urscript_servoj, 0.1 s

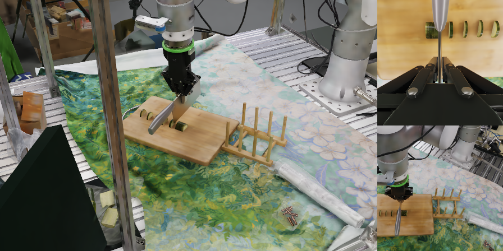R joints 7 -27 -3 102 -1 34 -28, 603 -70 110, -8 -4 -100, 54 -84 0, 5. Camera 1102 989 845, -36 -73 -58, -90 44 0
servoj([0.1298, -0.4753, -0.0554, 1.7750, -0.0115, 0.5995, -0.4956])
rq_move(242)

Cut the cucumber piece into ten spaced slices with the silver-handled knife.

servoj([0.1331, -0.4752, -0.0539, 1.7869, -0.0123, 0.6091, -0.4932])
rq_move(255)
